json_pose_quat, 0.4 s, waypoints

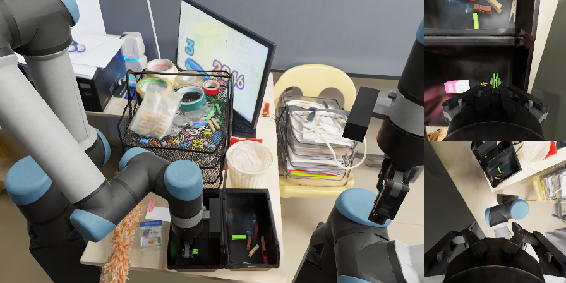R -128 -327 409, 0 -8 -100, 91 -41 3, 85. L -50 3 35, 0 0 -100, -99 -11 0, 9. Camera -448 -87 794, 73 6 -68, 10 -99 2
{"right": {"position": [-0.128, -0.327, 0.409], "rotation": [0.034, 0.838, 0.544, -0.022], "gripper": 0.085}, "left": {"position": [-0.050, 0.003, 0.035], "rotation": [0.000, 0.745, -0.667, 0.002], "gripper": 0.009}}

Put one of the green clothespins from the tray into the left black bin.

{"right": {"rotation": [0.030, 0.837, 0.546, -0.024]}, "left": {"position": [-0.051, 0.004, 0.033], "rotation": [-0.001, 0.746, -0.666, 0.001], "gripper": 0.023}}
